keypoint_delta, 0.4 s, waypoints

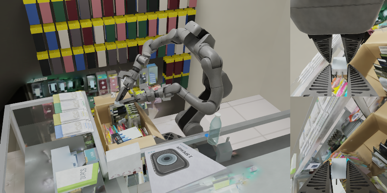R -191 1095 1551, -49 68 -54, 19 69 70, 51. L -162 1105 1537, -96 27 -5, 16 71 69, 49. Camera 1443, 0 56 83, 100 0 0

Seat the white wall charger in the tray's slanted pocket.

R500501500503508509498490491 L500499499498495497500502504
